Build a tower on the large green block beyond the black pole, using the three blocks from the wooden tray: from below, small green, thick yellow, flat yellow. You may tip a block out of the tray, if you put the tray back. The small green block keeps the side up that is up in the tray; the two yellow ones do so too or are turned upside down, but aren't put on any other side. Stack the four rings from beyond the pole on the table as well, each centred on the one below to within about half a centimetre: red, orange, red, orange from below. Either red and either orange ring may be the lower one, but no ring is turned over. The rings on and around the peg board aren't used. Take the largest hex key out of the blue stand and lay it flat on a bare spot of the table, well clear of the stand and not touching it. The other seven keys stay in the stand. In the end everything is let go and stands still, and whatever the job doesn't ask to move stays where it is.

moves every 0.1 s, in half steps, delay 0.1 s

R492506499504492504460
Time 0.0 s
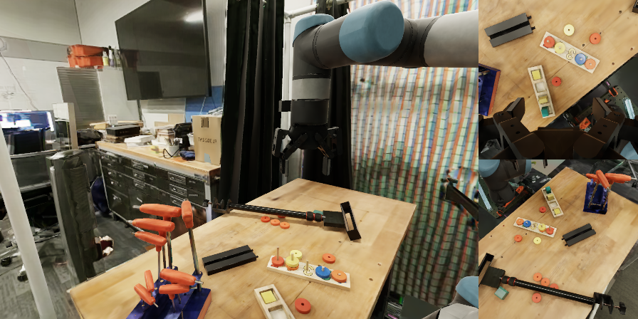C514 R536541372499600499600501507085

R482510500507484511460
R458526498516462524460
R436540498525440536490
R412554496532420547460
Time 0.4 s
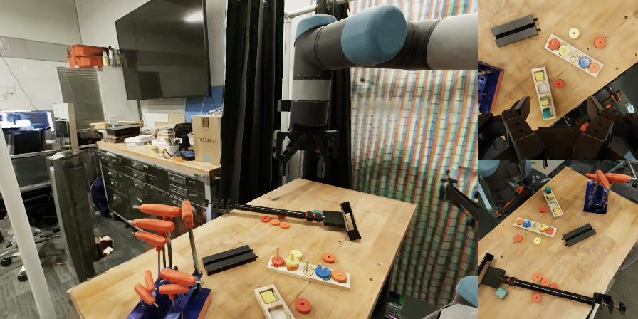C514 R534542373495600502599505514066

R394564494539406556472
R380570491543398562485
R373572488546392564486
R365572488546390566500
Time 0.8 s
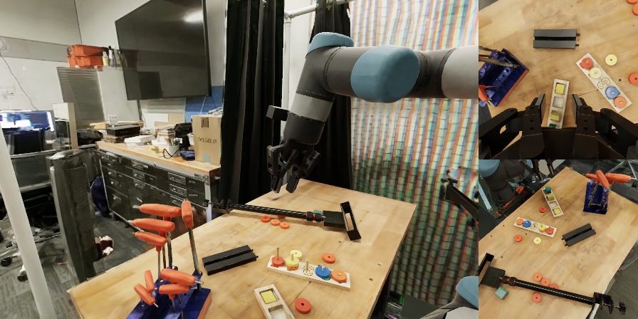C514 R522549373471595510584521550033

R361572485548390567500
R357572483548390569500
R353572481548390569500
R357570479544394564500
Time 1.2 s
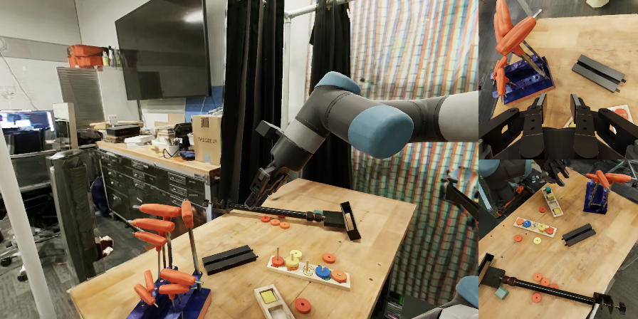C514 R505557372442581507545526585031

R361566477543400562500
R379560479537414554500
R393552480532426547500
R419542483523444536500
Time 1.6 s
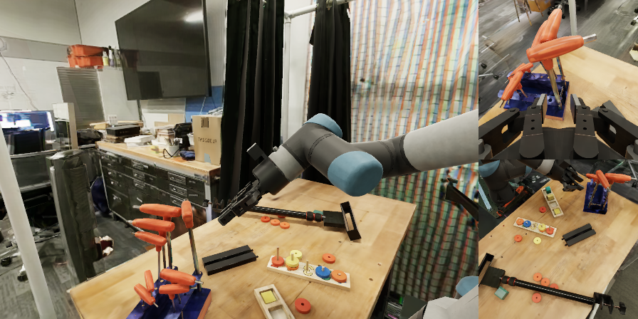C514 R488564370423564491501515599031

R439532484516458526500
R463522489509474517500
R477514492505484509500
R488508495502492504500
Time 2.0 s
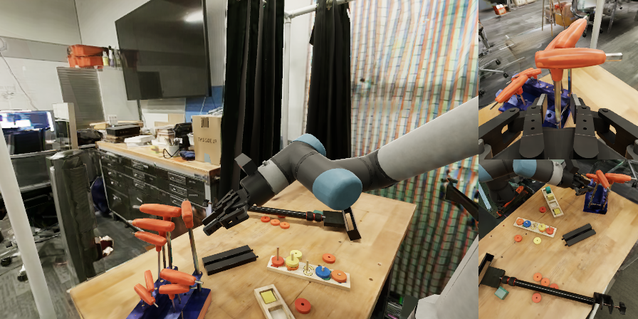C514 R480568368419555480480505598031

R494504495
R496504496
R498502496
R498502496
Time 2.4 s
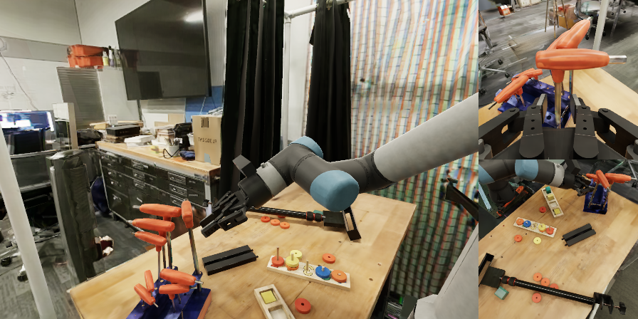C514 R479569368419554479478504597031

hold
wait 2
R492506497
R486512497
R473522491500502500500
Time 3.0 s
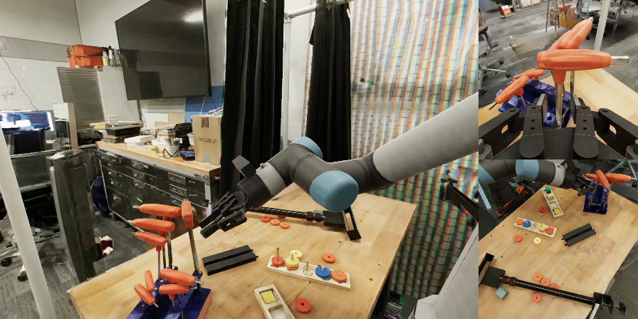C514 R479569368419554478477504597031

R461530488
R461532488
R465528489
R475522492
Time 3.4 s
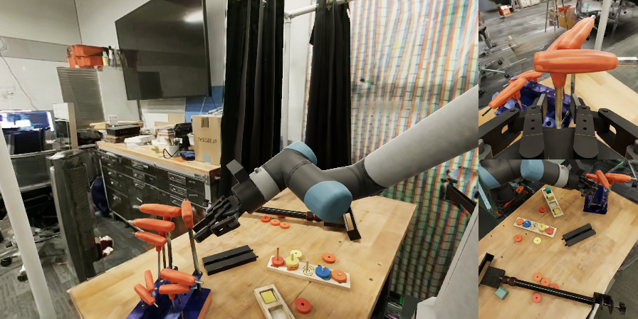C514 R475572367418554479478504597031

R484514495
R492510497
R498506500
R500504500
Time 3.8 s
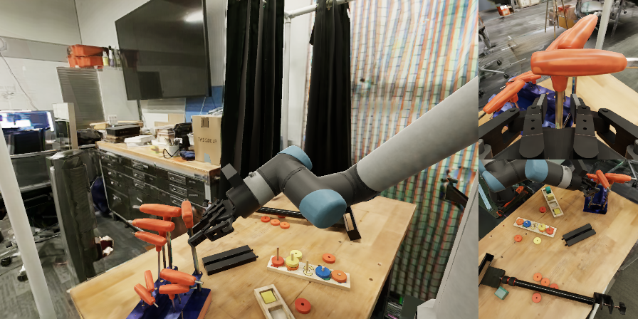C514 R472573366418554479478504597031

hold
hold
R500502500500502500469
R500502500500502500469
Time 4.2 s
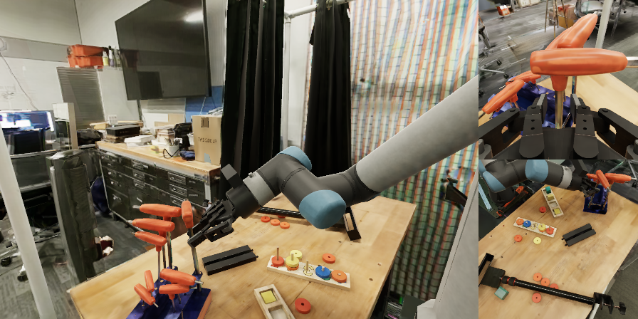C514 R472574366418554479478504597031

R500502500500500500469
hold
R500500500500500500482
R500500500500500500491
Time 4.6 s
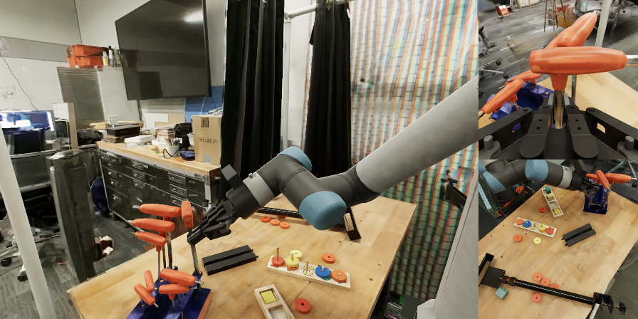C514 R472574366418554480479504598010

R500492500500500500491
R500484500500500500491
R498446502
R496408504
R494374503
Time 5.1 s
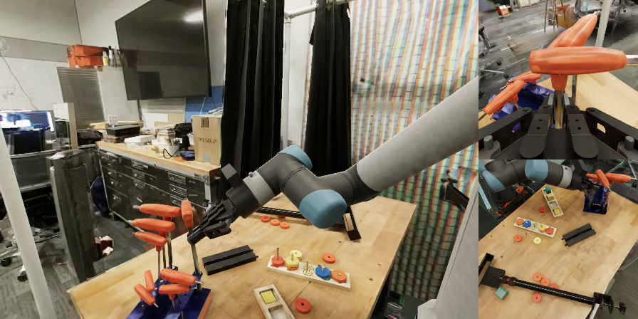C514 R472572366418554479479505598010

R494350503
R503360510502500498491
R511376517503502494491
R542412550502506478491
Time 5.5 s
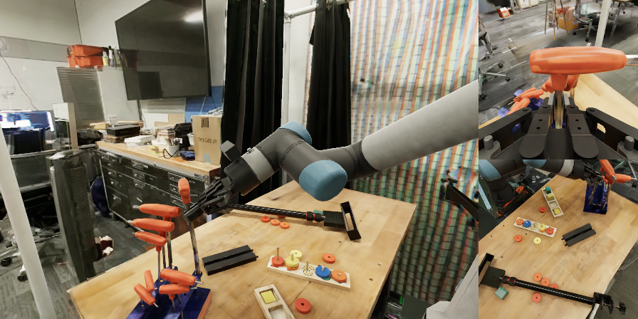C514 R472558366419554479479505598010

R569442583501510462491
R601466624501516444491
R627480652500520432491
R645486670499522422491
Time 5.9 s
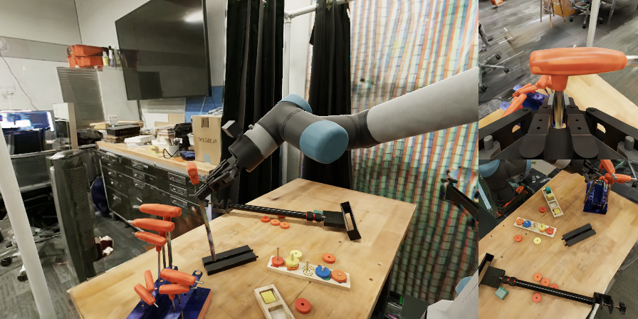C514 R478551375426565482483508598010

R656490681497524417491
R662492685498524413491
R666492690498524413491
R666496690498524411491
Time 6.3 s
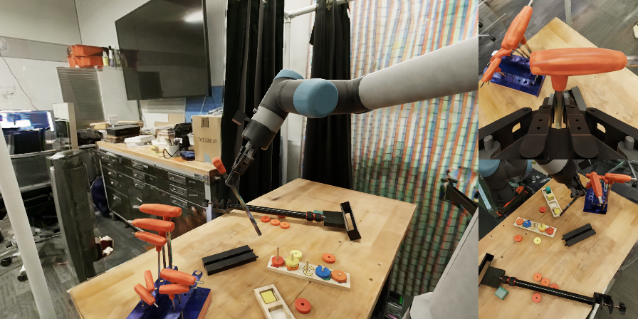C514 R496550396451586487496513599010

R667500692498524411491
R667528692498524411491
R665554694498524411491
R665588694498524411491
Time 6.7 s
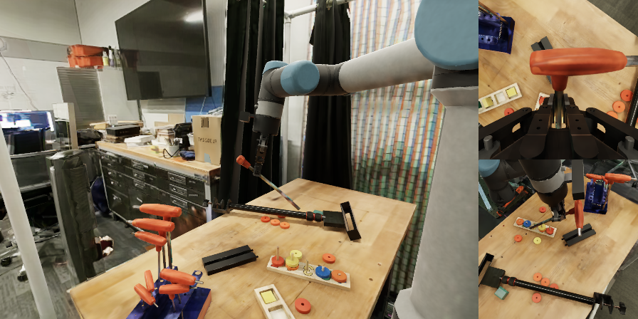C514 R515552418484598489511513599010

R665614694498526411491
R665632694498526411491
R665644692500526412491
R663650694500520432491
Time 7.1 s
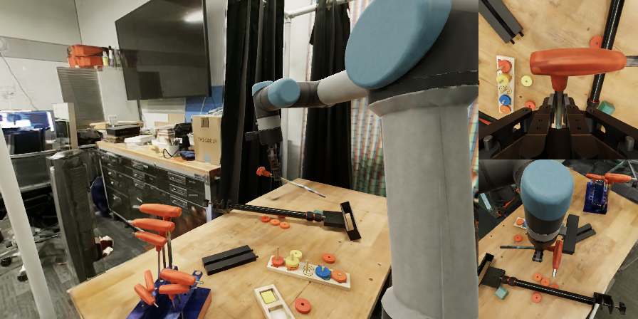C514 R534565441520597487524507597010

R661654693500512452491
R658654689501508472491
R654656687501504486491
R639642667501502494491
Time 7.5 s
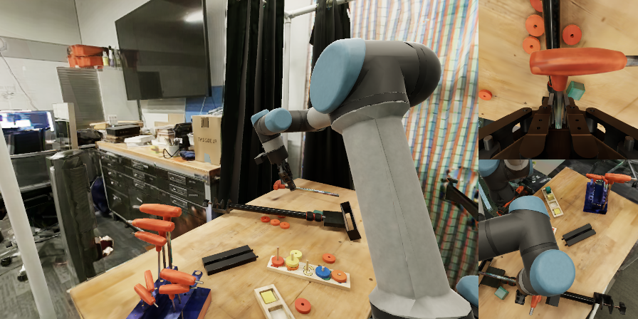C514 R553584464541590485531501595010

R625630650
R598602615
R574576587
R549548557
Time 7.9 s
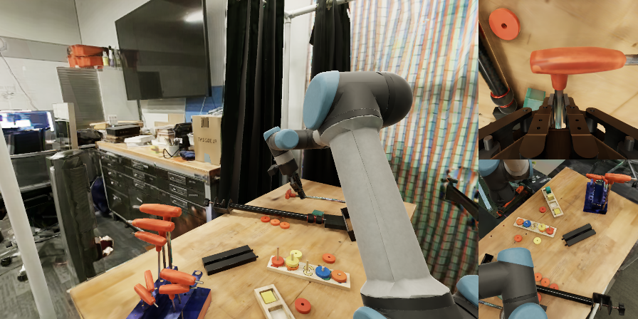C514 R568600482543589485532501595010

R531526535
R518512522
R511502513
R507498509
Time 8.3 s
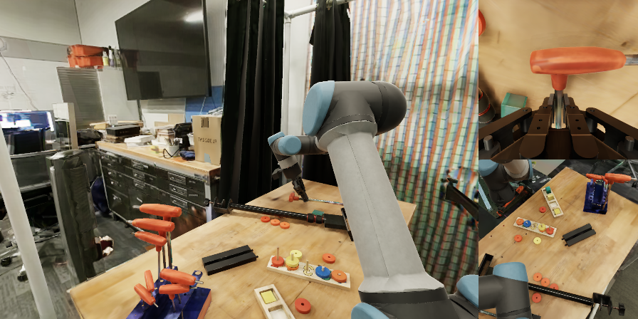C514 R572605487543589485532501595010

R504496504
R500496500
R498496498
R496496496
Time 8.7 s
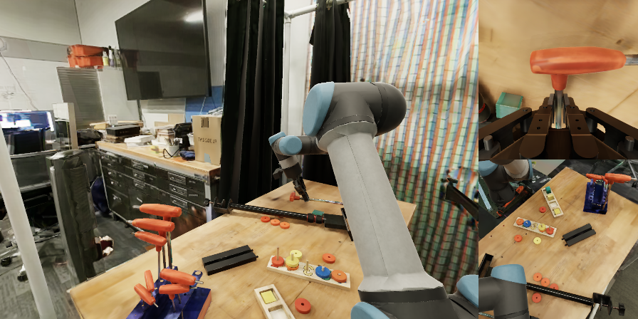C514 R573605488543589485532500595010

R496498496
R496498496
R496498496
R496498498
R496498498
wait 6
R502510500
R500520500
R500530500
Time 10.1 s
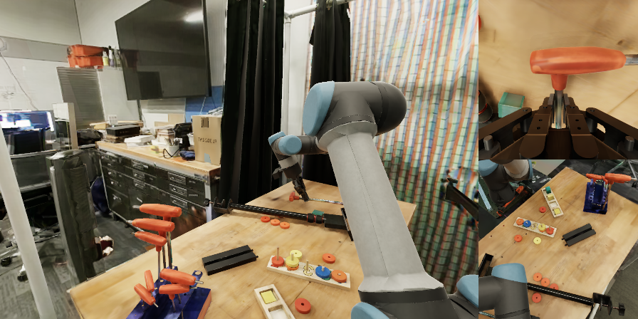C514 R573605487543589485532500595010

R500536500
R500538500
R500538500
R500532500
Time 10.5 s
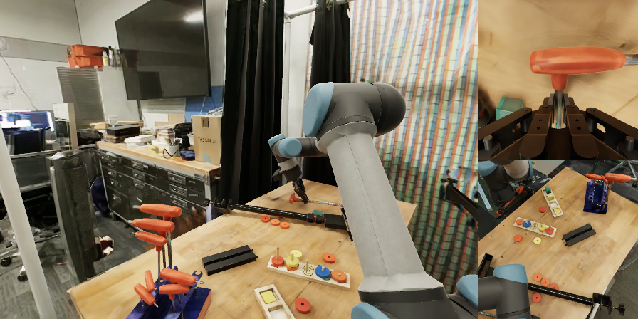C514 R573607487543589486532500595010

R500526500
R500520500
R500516500
R502514500
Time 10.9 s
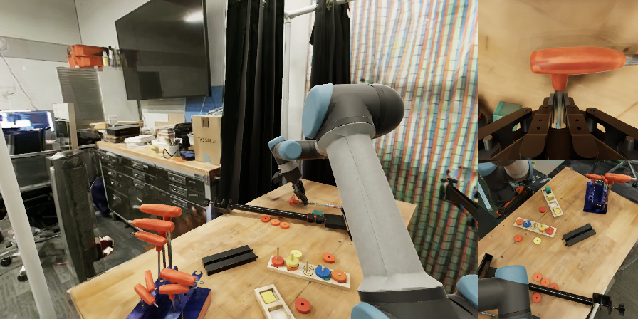C514 R573609487543589486532500595010

R502512500
R502508500
R500504500
hold
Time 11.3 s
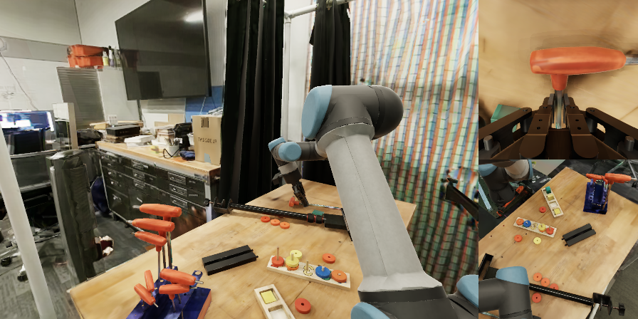C514 R573611487543589485532500595010

hold
hold
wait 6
R502498502500500500537
R502498502500500500537
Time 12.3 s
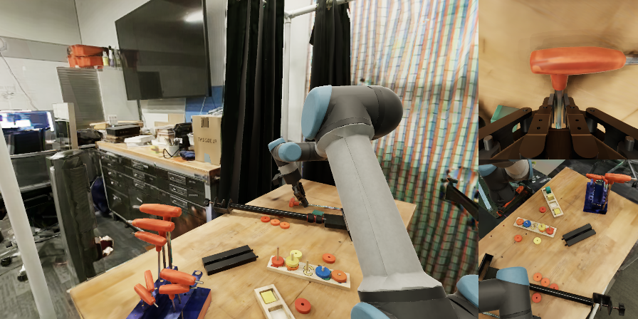C514 R573611487543589485532501595010

R502488502500500500537
R500480502500500500537
R498446500500498500527
R494412497500494502513
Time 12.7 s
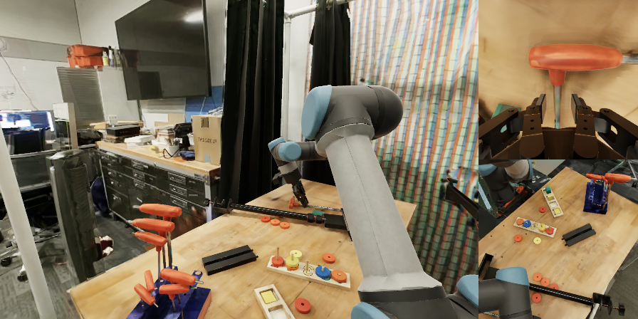C514 R573610487543589485532501595040

R473402484497476508500
R452402472495458514500
R420428453492430521500
R393454436487408529500
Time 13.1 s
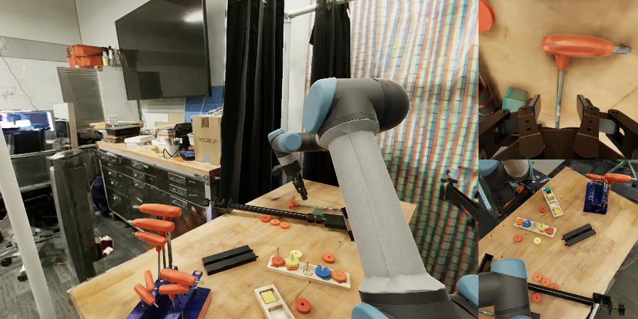C514 R570600486542590487524502597046

R372476424485392535500
R361490415483380537500
R354496410482376539500
R352500408482372539500
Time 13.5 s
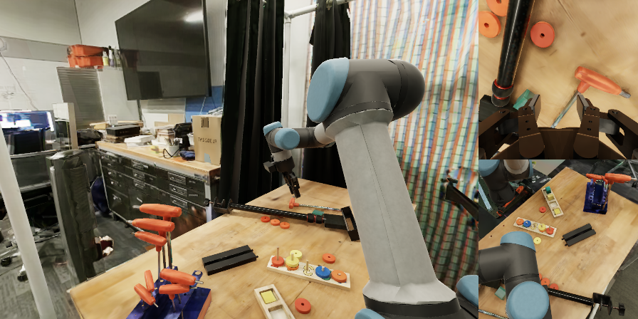C514 R557596478532595497482509598046

R352502408482372541500
R352502408482372541500
R363502415485384537500
R377502423485394533500
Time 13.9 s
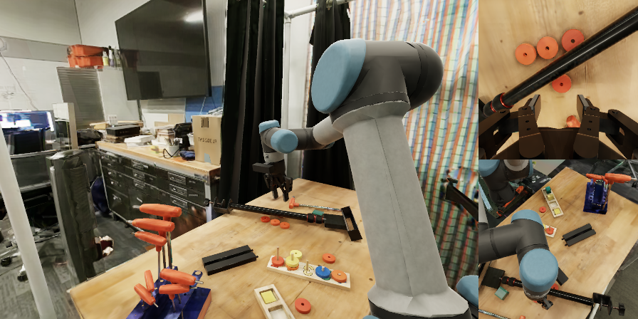C514 R539596468516599503434508575046

R401512437490416525500
R422524449492434521500
R449540465495458514500
R468552477497474508500
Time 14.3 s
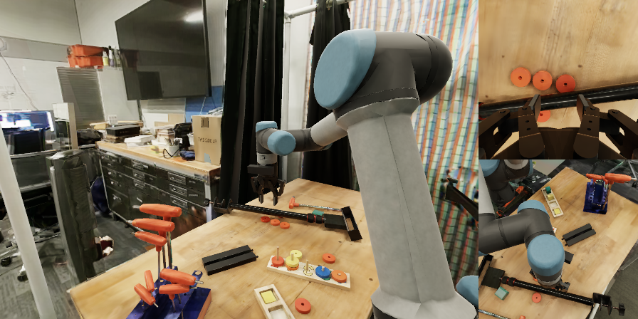C514 R527597460503600501411502545046

R481550486498486504500
R491548491498492502500
R495536493
R497526494
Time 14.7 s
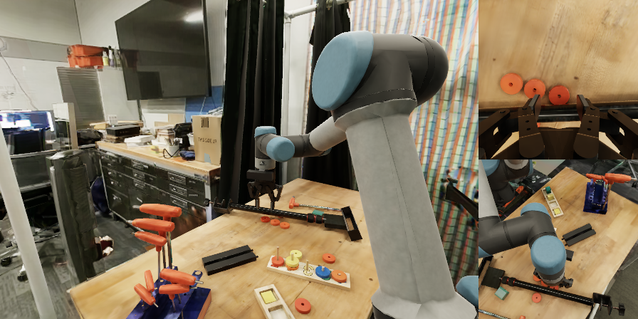C514 R524601459500600501407500537046

R499518494
R499514494
R499512494
R498510496
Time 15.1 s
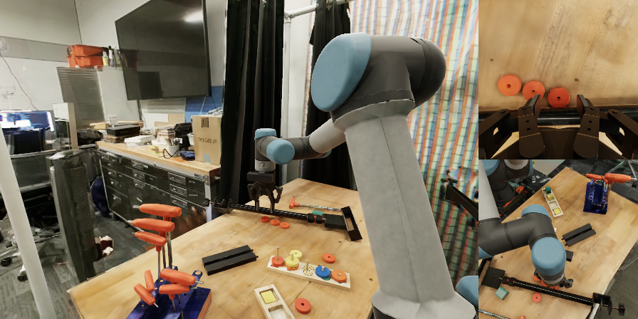C514 R524603459500600500407500537046

R498508496
R498504498
hold
hold
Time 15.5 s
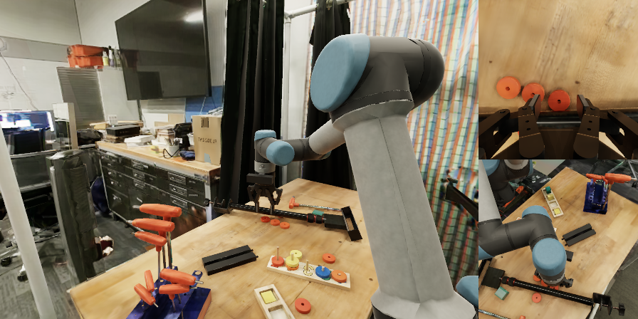C514 R523604458500600500407500537046

hold
hold
R500498504500502500460
R499498506500502500460
R499502506500502500460
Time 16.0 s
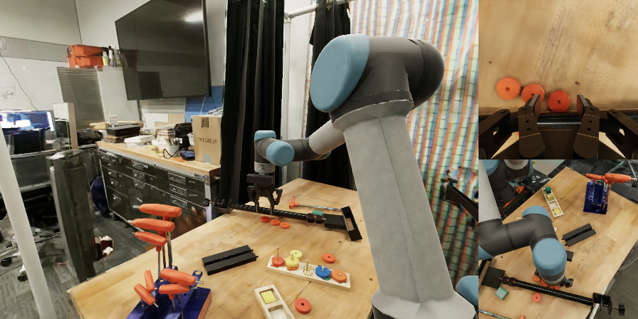C514 R523604458500600500407500537046

R499508506
R499516506500500500466
R500524504500500500480
R502528504502500500493
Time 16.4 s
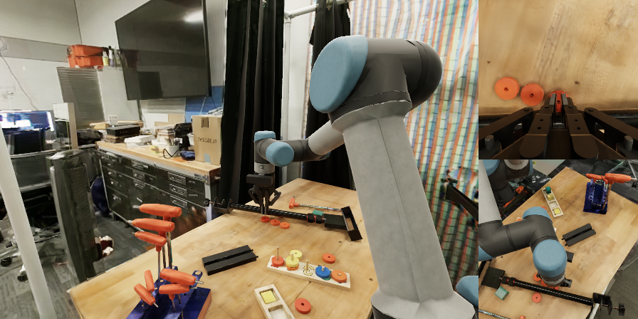C514 R523605458500600499407500537007

R502530502500500500494
R502528502
R502526500
R502524500
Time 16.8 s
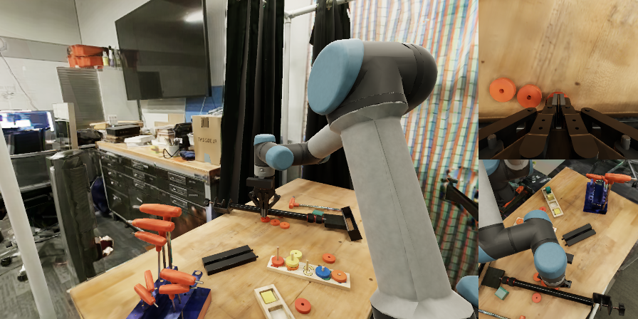C514 R523608459500600500407500537001

R502522500
R502516500
R502510500
R496506498
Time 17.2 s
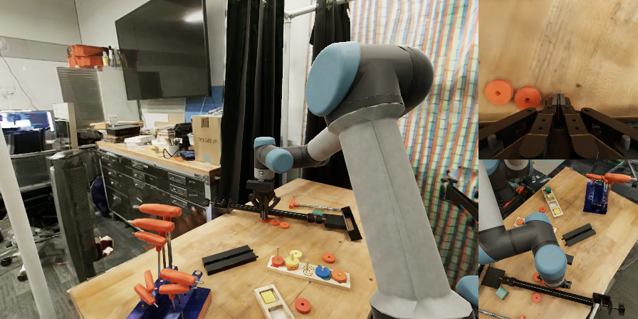C514 R523611459500600500407500537001

R492504495
R483502490
R473502486
R463502483
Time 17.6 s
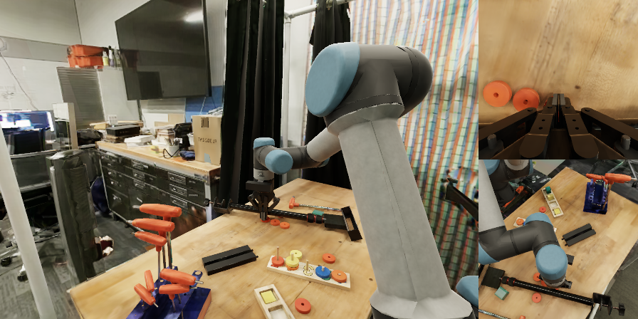C514 R522611458500600500407500537001

R458502480
R456500478
R454500478
R456500480
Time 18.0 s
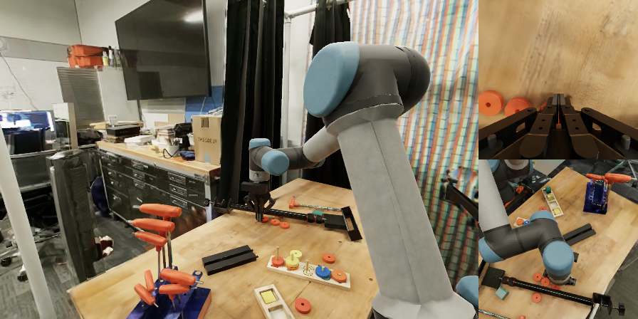C514 R518611456500600499407500537001

R459500482
R467500487
R477500490
R484488495
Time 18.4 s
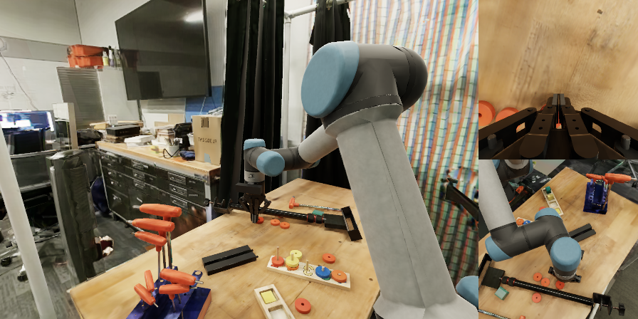C514 R513611454500600500407500537001

R490476497
R494478497
R496478500
R498482502
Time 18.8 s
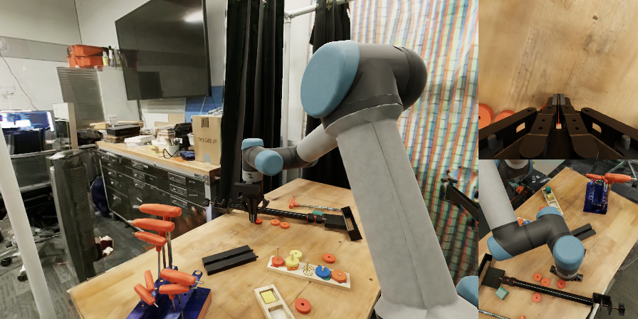C514 R512610453500600499407501537001

R498486502
R498488504
R498488504
R498488504
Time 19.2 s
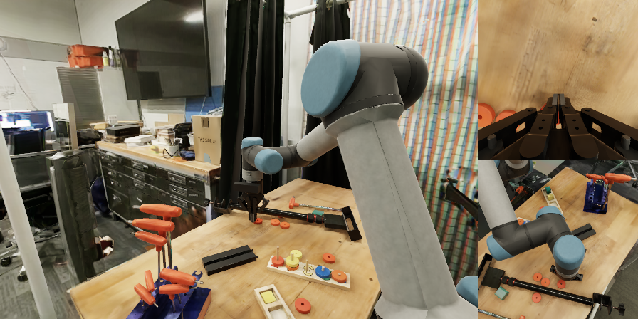C514 R512610453501600499407501537001

R498492502
R498494502
hold
hold
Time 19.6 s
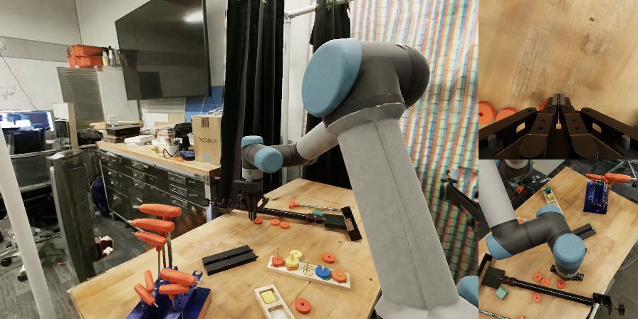C514 R511608453500600499407500537001

hold
hold
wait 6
R502490498500500500540
R504476498500498500540
